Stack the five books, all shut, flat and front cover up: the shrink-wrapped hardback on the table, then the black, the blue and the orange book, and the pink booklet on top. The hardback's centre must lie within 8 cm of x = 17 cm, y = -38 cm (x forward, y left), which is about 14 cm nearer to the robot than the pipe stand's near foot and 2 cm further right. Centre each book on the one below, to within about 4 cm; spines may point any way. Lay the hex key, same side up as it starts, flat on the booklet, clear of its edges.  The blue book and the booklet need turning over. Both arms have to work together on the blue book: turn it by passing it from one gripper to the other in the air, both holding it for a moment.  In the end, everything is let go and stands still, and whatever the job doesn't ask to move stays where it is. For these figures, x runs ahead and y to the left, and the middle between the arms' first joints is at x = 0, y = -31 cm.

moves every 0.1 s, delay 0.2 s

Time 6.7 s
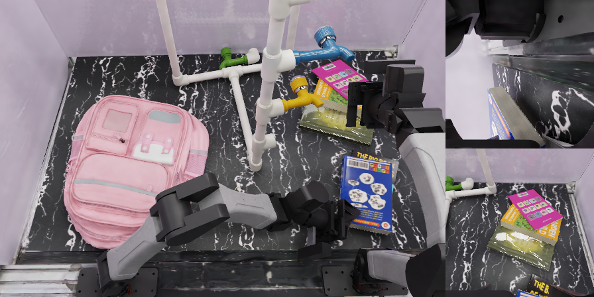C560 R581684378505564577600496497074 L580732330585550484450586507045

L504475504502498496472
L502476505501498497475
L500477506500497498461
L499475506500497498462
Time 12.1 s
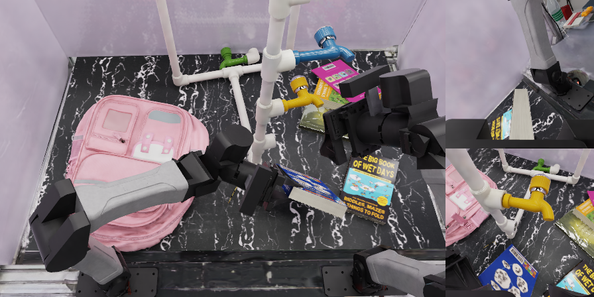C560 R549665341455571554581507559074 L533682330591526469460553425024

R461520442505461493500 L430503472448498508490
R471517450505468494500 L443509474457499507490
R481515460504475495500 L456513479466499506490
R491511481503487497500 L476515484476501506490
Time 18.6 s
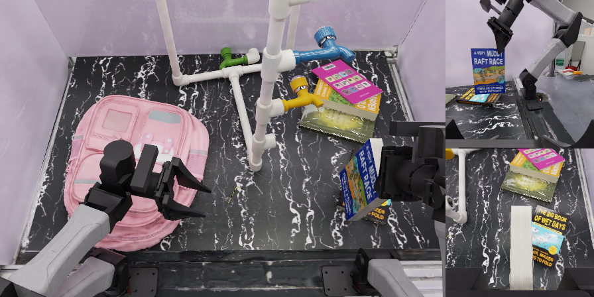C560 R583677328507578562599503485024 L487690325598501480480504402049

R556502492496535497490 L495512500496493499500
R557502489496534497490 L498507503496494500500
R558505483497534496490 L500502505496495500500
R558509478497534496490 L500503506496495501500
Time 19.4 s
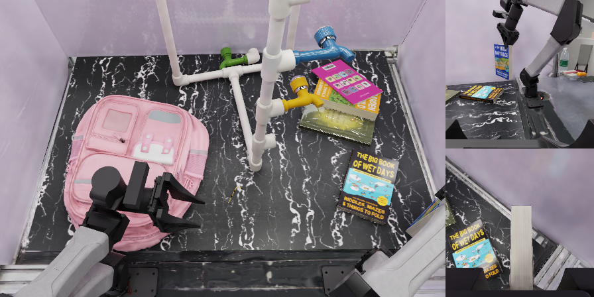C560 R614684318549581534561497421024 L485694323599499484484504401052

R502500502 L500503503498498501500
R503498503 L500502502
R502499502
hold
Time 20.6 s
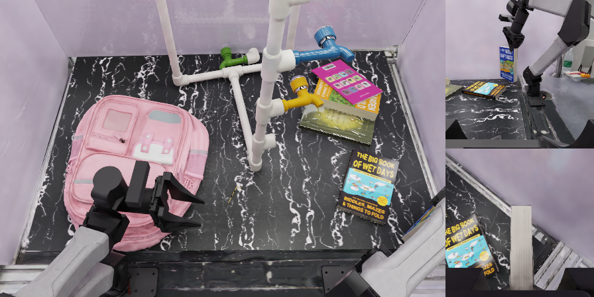C560 R613688318547582534562496422024 L485696324599499487487500401052

L500497500
L500498500
hold
hold
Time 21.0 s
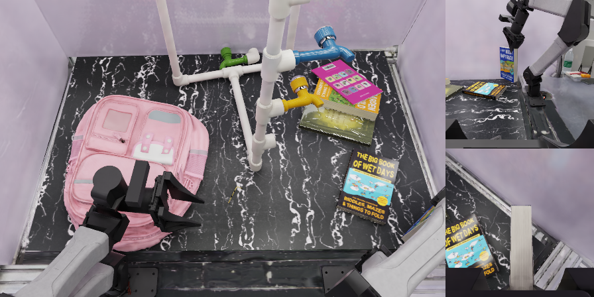C560 R613688318547582533562496422024 L485696324599499487487500401052

hold
R501505501
R503511502
R502515502
R500519500
R498517499
R498514499
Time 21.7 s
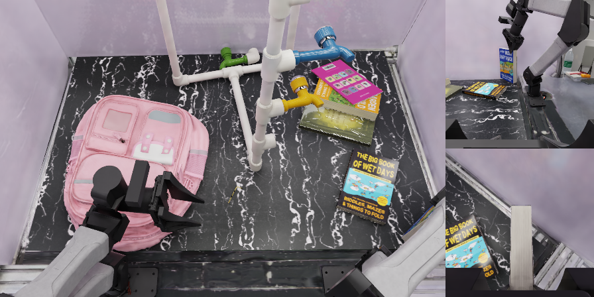C560 R614692319547582533562496422024 L485696324599499487487500401052

R499512499
R499512499
R499510499500500500514
R498511499499500501511
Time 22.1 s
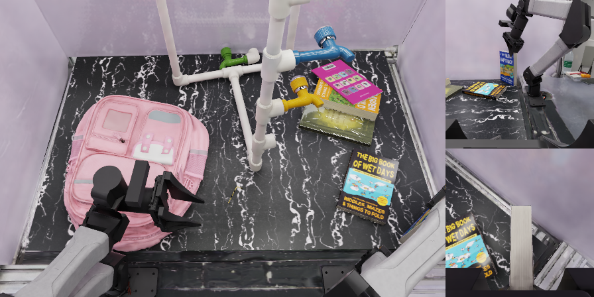C560 R614694318547581534562496422024 L485696324599499487487500401052

R497513498498500503539
R491515493496500506525
R482508486494500508516
R475500481493500509500
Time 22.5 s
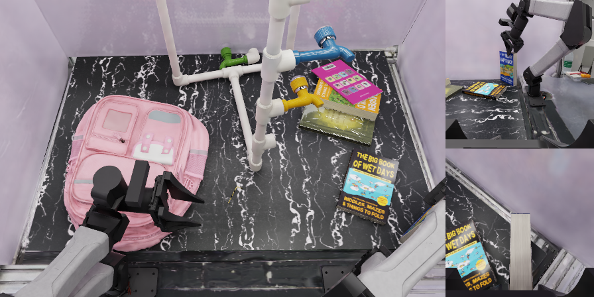C560 R616693320551578537562497421066 L485696324599499487487500401052

R472490478493500509500
R471483477493499509500
R472483476494504509500
R473486474493508510500
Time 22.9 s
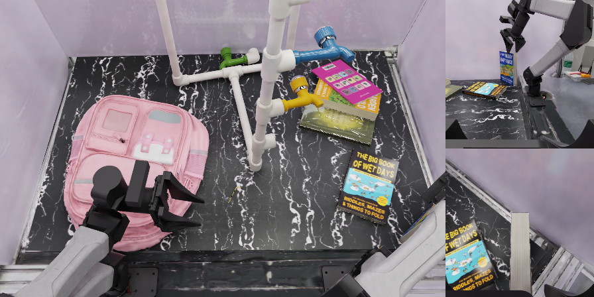C560 R614687318552577537561497421063 L485696324599499487487500401052

R487491497492518512500
R501494520491527514500
R507500550490529512507
R509505562491533506507
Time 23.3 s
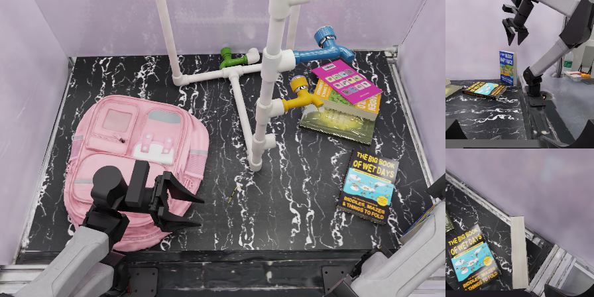C560 R612677321552578535556500417063 L485696324599499487487500401052

R500513568495533499507
R496517568500533494500
R500534561504535492500
R506551557505537493500
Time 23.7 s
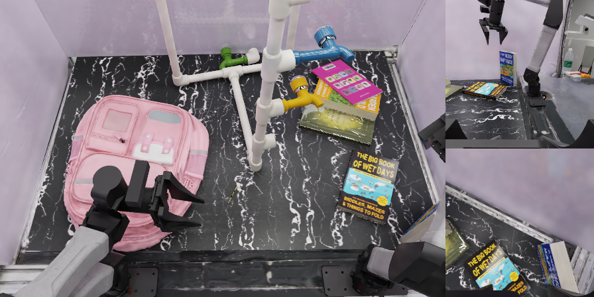C560 R612679349553582520538498408071 L485696324599499487487500401052

R516571534504539495500
R523585516502539497500
R526592493500538497500
R527591482499537496500
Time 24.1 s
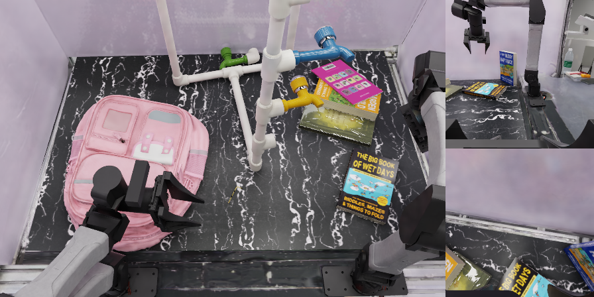C560 R614698366560580506506502400071 L485696324599499487487500401052

R521576471496529496500
R513561466492522498500
R506535473493513498500
R502518481494507498500
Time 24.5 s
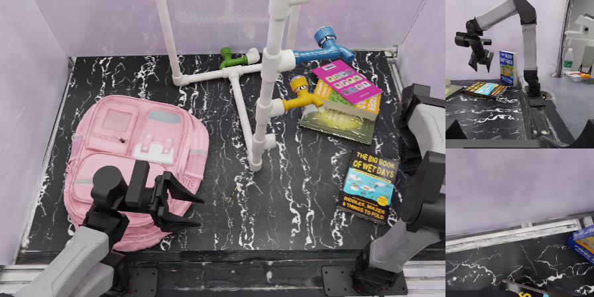C560 R620723361559579485476500403071 L485696324599499487487500401052

R499510484494504498500
R498509482493502499500
R497509480491502500500
R496510479491501500500
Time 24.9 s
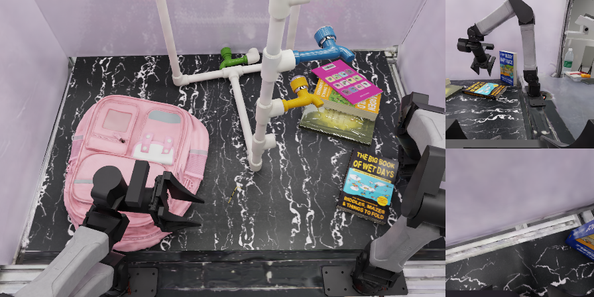C560 R622725362560579484471503404071 L485696324599499487487500401052

R496508480491501500500
R496507483492501501500
R498503490495500501500
R499501495
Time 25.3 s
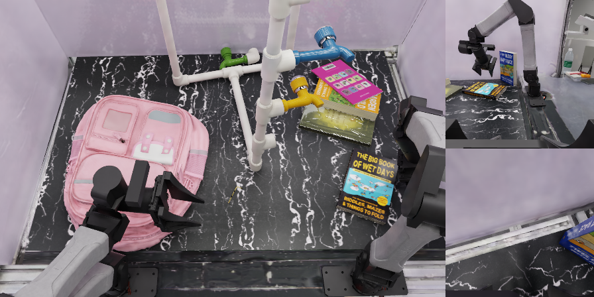C560 R621727358560577479469498405071 L485696324599499487487500401052

hold
hold
hold
hold
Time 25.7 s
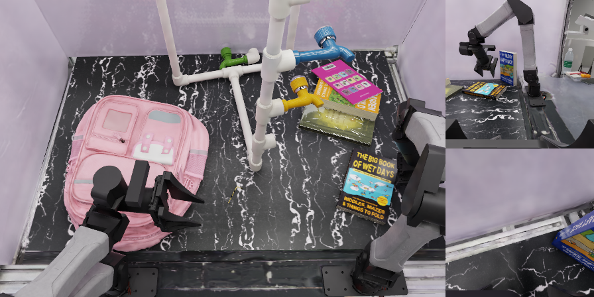C560 R621728356559577477469495405071 L485696324599499487487500401052

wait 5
R500499502
R498509509503498505500
R496520516506495510500
R498525513505496509500
R501527506503499506500
R502522501501500504500
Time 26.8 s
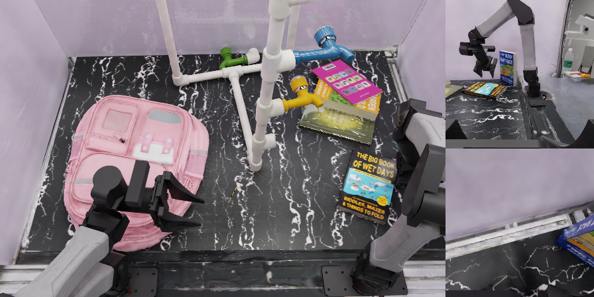C560 R621731358556580481472497404071 L485696324599499487487500401052

R501517500500501503500
R493510504501501503500
R484507508501501503500
R480507510501500505500
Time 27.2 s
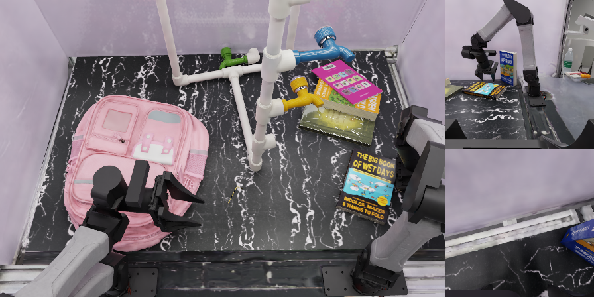C560 R621735357555581480472496404071 L485696324599499487487500401052

R478508512502499507500
R475507516502495512500
R470506521503492516500
R459505528503486522500
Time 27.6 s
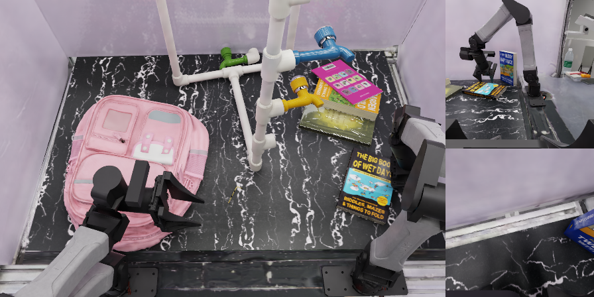C560 R618736359554582482473496404071 L485696324599499487487500401052

R452505531503482525500
R448504530502480527500
R446503526501480528500
R445502522499480528500
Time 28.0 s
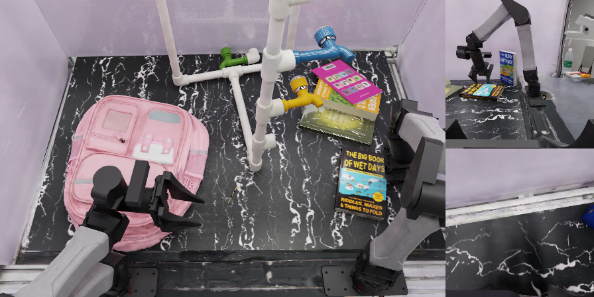C560 R610736366542590491486497401071 L485696324599499487487500401052

R445501518497479527500
R445500514496480527500
R445499511495480526500
R445498508495481526500
